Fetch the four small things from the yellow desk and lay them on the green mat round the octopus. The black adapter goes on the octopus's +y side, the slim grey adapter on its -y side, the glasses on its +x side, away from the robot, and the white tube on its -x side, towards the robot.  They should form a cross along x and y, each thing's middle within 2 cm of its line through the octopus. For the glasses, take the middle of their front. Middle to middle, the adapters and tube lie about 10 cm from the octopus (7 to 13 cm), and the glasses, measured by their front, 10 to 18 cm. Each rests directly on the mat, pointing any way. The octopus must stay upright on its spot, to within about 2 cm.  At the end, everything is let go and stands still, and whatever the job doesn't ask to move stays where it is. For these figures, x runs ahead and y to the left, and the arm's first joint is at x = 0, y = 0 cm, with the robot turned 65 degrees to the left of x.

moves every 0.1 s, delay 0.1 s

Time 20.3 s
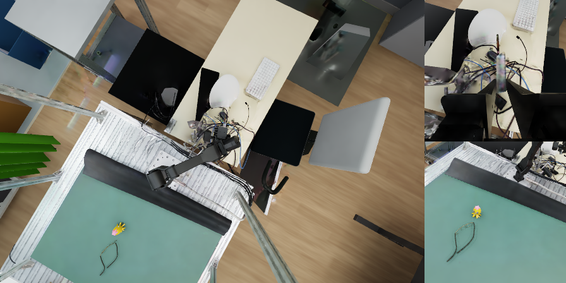C587 R512709272517583553597494478014

hold
R498499489500503500490
R496499477501506500490
R494500455500512500490
R491501440500517500490
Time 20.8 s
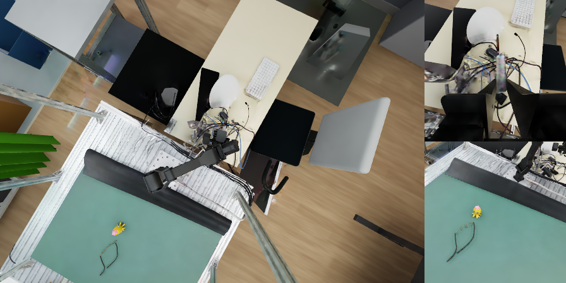C587 R511709263521582552595494471014

R488501428500523501490
R486501423499526502490
R483500422499530502490
R481501422499532502490
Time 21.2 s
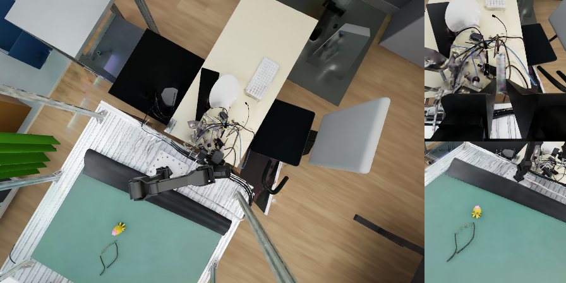C587 R505709233537584541579495439014

R479501426500534503490
R477500429500535504490
R475500434500535504490
R474500438500535503490
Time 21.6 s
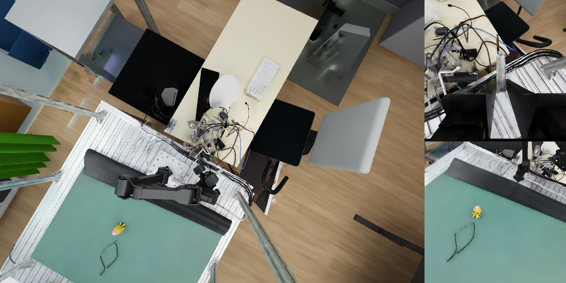C587 R497708208547586522547497412014

R473500442500535502490
R472500445500536502490
R470500448501536503490
R468500451501535503490
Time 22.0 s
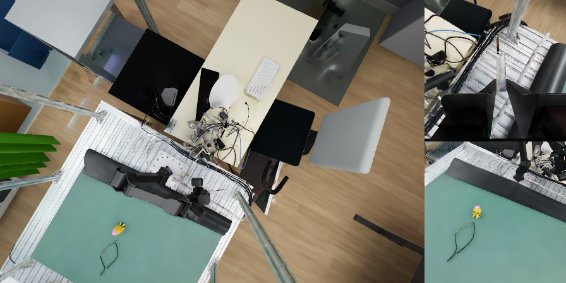C587 R487708185548587498499498400014

R466499454501535502490
R464499456500535501490
R462500460500535500490
R460500462500536500490
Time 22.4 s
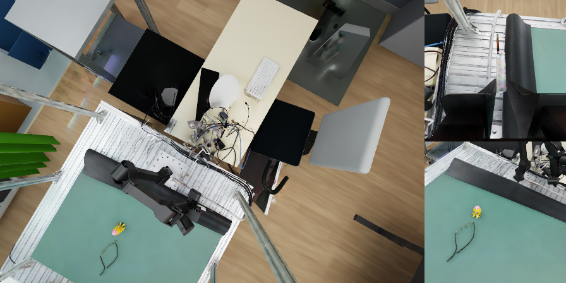C587 R473708167539589476452498412014

R458499466500536500490
R456498468500536500490
R454499472499535500490
R452499475498535500490
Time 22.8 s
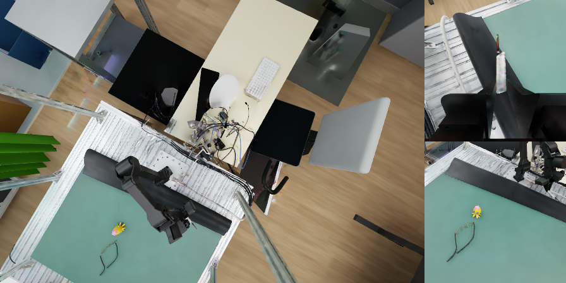C587 R454708152520589459413497451014

R449499479498535499490
R448499482498535499490
R445499486497535499490
R443499489497536499490
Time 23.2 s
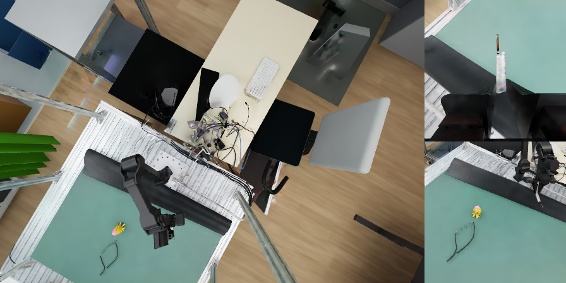C587 R436708145501588452400496492014

R440499494497536499490
R438499497497535499490
R435499501497535500490
R433499505497535500490
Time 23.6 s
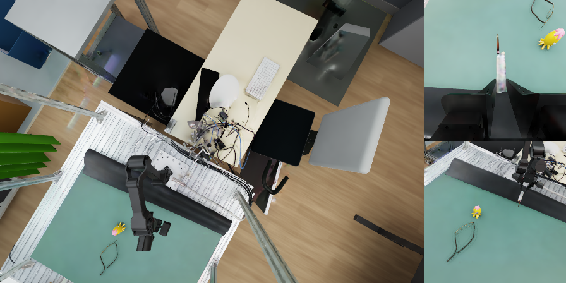C587 R409708143475586455411497546014

R429500510497535501490
R426503514498534501490
R433518514498529501490
R442531513499523500490
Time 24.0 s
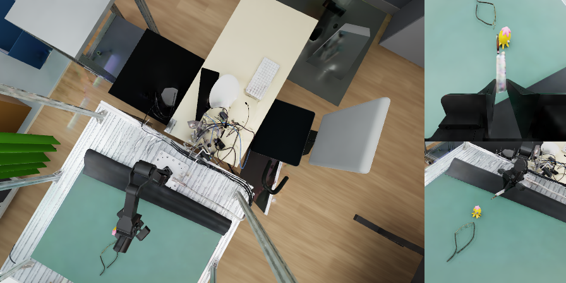C587 R384709147457584468438498578014

R462546507500514500490
R475552503500508500490
R488549499
R493542498
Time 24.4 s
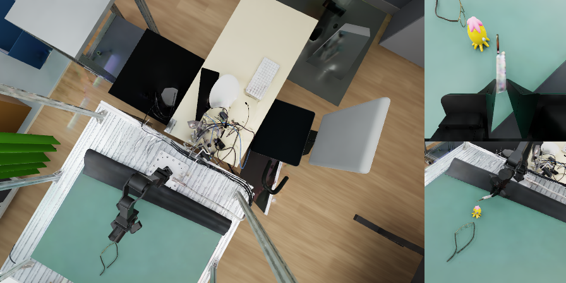C587 R370727150451584476453498588014

R497529497
R498521499
R499510499500500500518
R500503499500499500518
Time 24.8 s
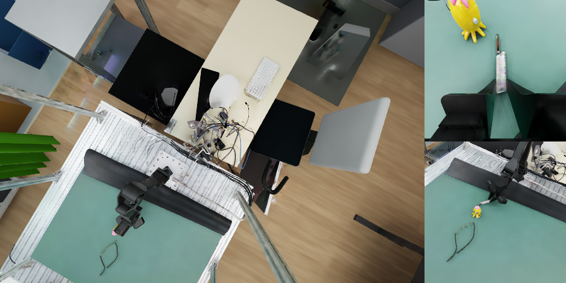C587 R368738149451584476454499589015

R500500500500499500516
hold
hold
hold
